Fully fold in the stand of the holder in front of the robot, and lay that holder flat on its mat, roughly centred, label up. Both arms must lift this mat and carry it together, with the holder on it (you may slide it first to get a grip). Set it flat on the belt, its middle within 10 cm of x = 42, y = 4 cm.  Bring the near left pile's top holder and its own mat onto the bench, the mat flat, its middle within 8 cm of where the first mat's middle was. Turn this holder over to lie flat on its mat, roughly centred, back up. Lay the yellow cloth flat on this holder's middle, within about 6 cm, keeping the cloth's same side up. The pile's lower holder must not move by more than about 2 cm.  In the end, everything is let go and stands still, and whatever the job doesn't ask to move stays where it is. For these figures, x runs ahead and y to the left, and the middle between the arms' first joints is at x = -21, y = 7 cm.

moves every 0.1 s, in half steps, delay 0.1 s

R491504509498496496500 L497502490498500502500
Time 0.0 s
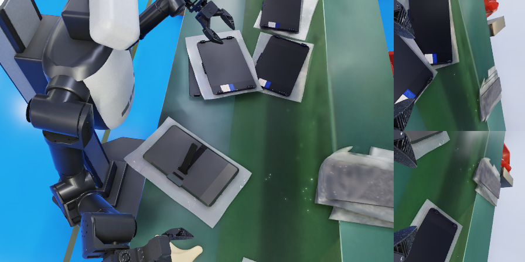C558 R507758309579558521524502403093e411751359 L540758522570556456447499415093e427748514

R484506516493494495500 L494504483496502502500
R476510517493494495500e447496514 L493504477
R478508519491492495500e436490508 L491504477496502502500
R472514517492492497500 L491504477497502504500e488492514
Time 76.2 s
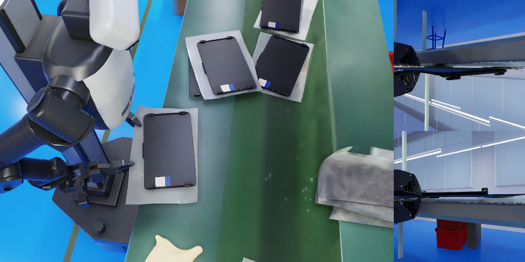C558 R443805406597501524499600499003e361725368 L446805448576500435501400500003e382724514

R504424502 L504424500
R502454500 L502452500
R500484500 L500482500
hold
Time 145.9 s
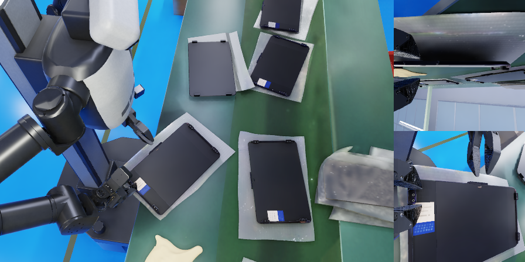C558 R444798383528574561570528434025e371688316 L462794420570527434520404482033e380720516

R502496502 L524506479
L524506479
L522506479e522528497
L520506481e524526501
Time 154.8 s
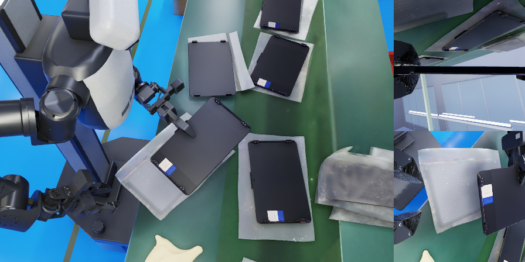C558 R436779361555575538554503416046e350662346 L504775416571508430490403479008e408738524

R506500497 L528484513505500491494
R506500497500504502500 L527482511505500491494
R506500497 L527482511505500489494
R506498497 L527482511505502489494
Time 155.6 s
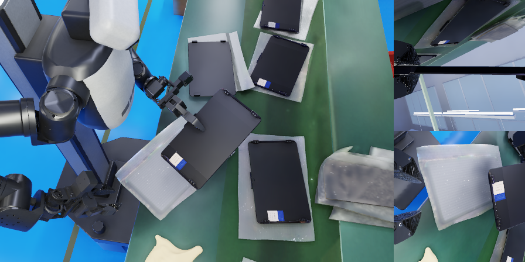C558 R438779359554576536552504415046e350662346 L512769419570504429478406473008e414738528

R504500498500504502500e497504506 L530480513505500491494
R506498497e497504508 L528480513505500491494
R506500497500502500500 L528482513505500491494
R506500497500502502500 L528482513505500491494
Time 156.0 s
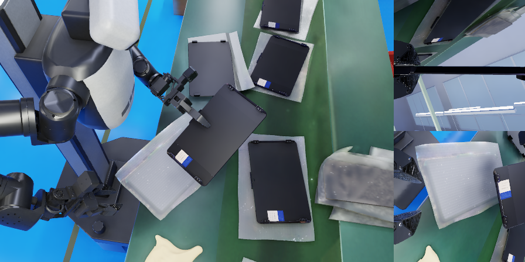C558 R439779359554576535550504414046e350662347 L517766421570502429473408471008e416738528

R506500497 L523486509505502491494
R511498495498506502500 L515492506532500464494
R515498490498508504500 L506498503561500438494
R519496490500508504500 L504504503570500431494
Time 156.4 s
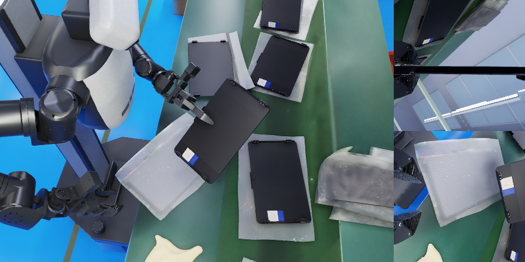C558 R440779358553578533546505412046e350663346 L519763422570500429451428451008e418738529

R521498487498508504500 L504504503570500429494e506502501
R521498487498508504500 L507502505570498429494e504502500
R521496489498508504500 L509502509568496429494
R519498490498508504500 L507500509568498429494
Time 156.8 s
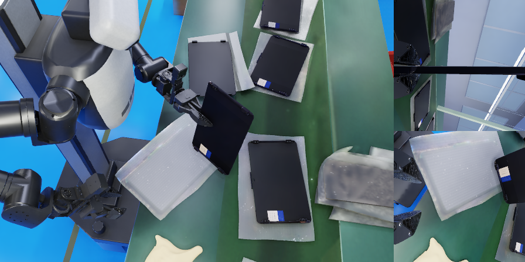C558 R443779355552581528540506409046e350664345 L519764422570500428429494430008e421738531

R521496489500508504500 L507500507570500429494
R521496489500508504500 L506498503570500429494
R521496487498508504500 L506492503568500427494e507496509
R521498489498508504500 L504490503568500427494e502496504
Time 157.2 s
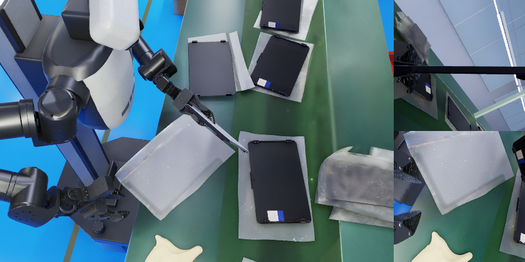C558 R447779352550583524533507406047e350667343 L519765422569502428448570452008e424736534

R521498489498508504500 L507492505566498428494
R521496489498508504500e509512475 L494498503539498457494
R521496487498508504500e513512472 L484506498514500484494
R519498488499508506500 L477512497505500493494
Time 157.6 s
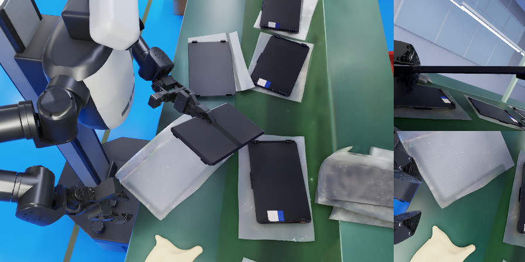C558 R450779350549585521527508404047e351670340 L518765422570502428469591473008e424736534

R521496487499508506500 L480516498505498495494
R525494489498506504500 L480518498507498495494
R525496487498508502500 L477516497507500493494
R523496487498508504500 L480516498505500493494
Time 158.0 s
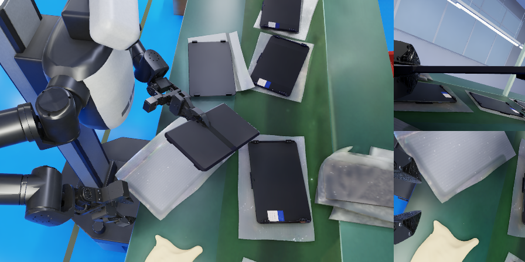C558 R453779347546587517520508402047e353674336 L513769421570504428472594478008e422736534

R515496494e514510478 L488510501
R519494492500504500500e515506476 L488508501504498498494
R513500490500508504500 L484510500505498495494
R516500484499508506500 L477514495505500495494
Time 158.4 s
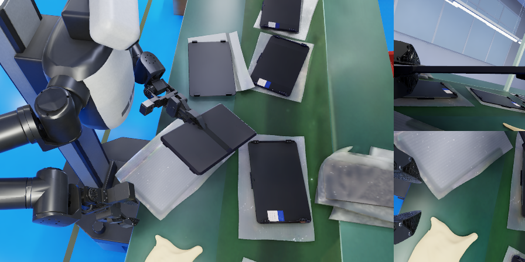C558 R456779345544589514514509401047e357679331 L509772420570505428475595483008e420736533

R520498485498508504500 L477516497505500493494
R522496485498508504500 L480516498507498493494
R521498487499508506500 L480516498507498495494
R522496485498508504500 L477516497505500495494
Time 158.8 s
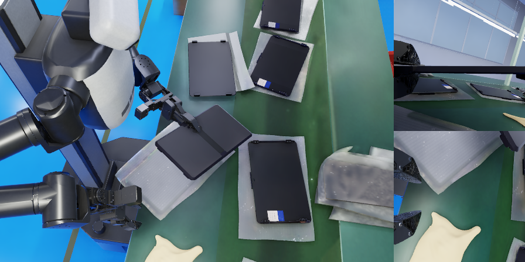C558 R459779343541591511508508401047e360683326 L505775419570506429478597487008e418736532

R515498488 L486512500
R513500488498506502500 L486510500503500496494
R515500488499508506500 L484510498505498493494
R519498488499508506500e534504466 L477516497507498495494
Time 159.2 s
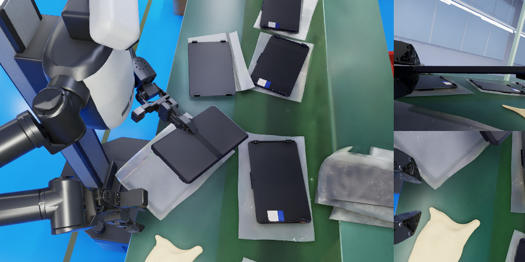C558 R461779341539592508503508400047e365685322 L501778418570508429481598492008e416736531

R520498485498508504500 L477516497507500495494
R519498488499508506500 L478518499507500495494
R518498486499508506500 L478518499505500493494
R520498485498508504500 L477516497505500493494
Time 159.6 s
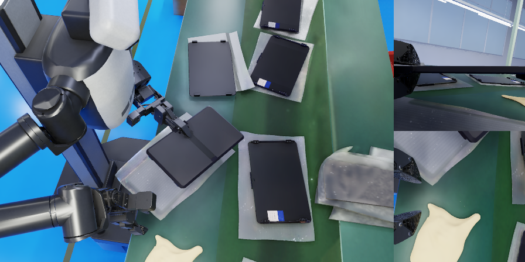C558 R465778338535594505496507400047e371686316 L497782418570509429484599497008e414736530

R513500490500506502500 L486510498
R513500492500506504500 L486510498504498498494
R515500490501508506500 L484512498505498495494
R519498488498508504500 L477518497506500497494
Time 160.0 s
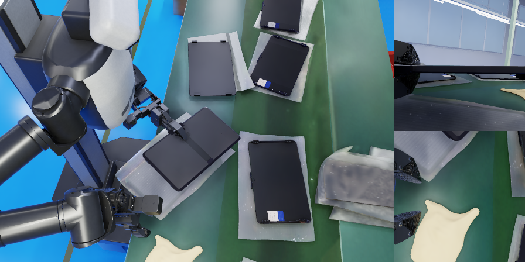C558 R467778336532595503491506401047e376686312 L493785417570511430486599501008e412736529

R518498486498508504500 L478518499506500497494
R519498488501508506500 L478518499507500495494
R518498486499510506500 L477518497507500495494
R518498486499510506500 L477518497506500497494
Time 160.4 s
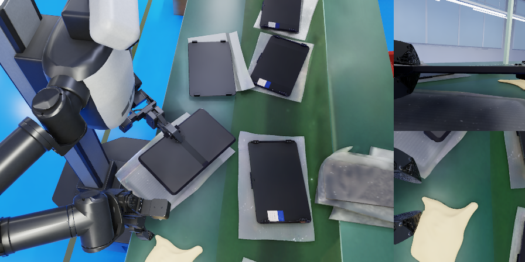C558 R471778333528596500484505401047e382685308 L489789416570513430489599507008e410737527

R511500493 L486510498
R513500490498504502500 L488512497502500500494
R515498490498508504500 L486516500504498500494
R515498490500508504500 L484518498
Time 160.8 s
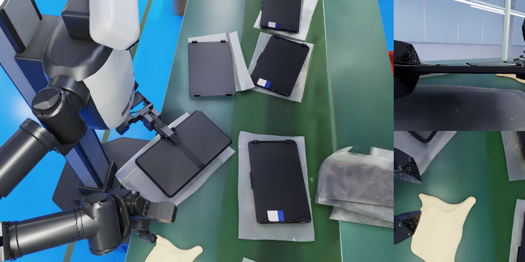C558 R473778331525597498479504402047e387684305 L486792415570515431488599510008e408737526

R515500490500506504500 L484516498502500502494
R513500490498506504500 L486512498502500502494
R513498492498506504500 L488512499
R511498495500506504500 L488510499502500500494
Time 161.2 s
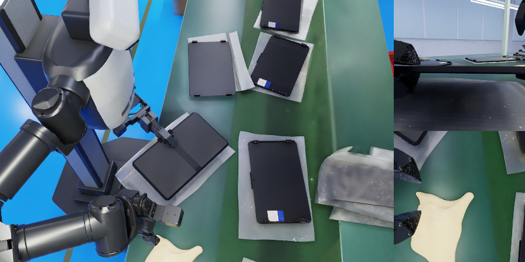C558 R475778330522597497474502403047e392684303 L483795415570518431486598512008e407737524

R511500493 L490508499502500500494
R509500493500504502500 L492508499
R509498495 L492508499502498500494
R508498497498504502500 L494506501
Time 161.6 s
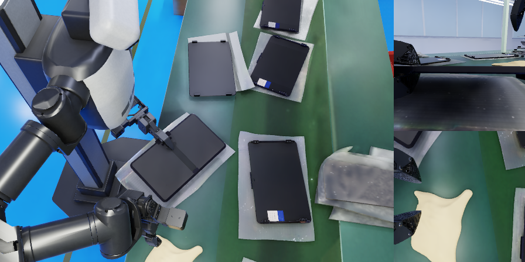C558 R477778328520598496471502404047e395683302 L481798414570520432485598514008e406737523

R507498495 L492504499500500500494
R504500500 L496502500
R504500498500502502500 L498502500
R506500497 L498506500
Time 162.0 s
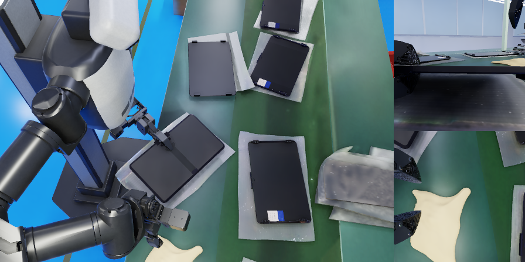C558 R478778328519598495470501405047e396683302 L480799414570521432485598514008e405737523

R507500495500504502500 L498506500
R508498497 L500506500500500500494
R506498497500502502500 L500506500
R508498497500504502500 L500506498
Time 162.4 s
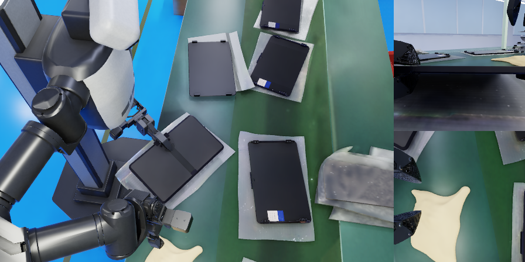C558 R479778327518598495468501405047e398683301 L479801414570522432484598515008e405738522

R507498495 L500506498
R507500495500502502500 L500506500
R506500497 L498506500
R506498499 L498504500
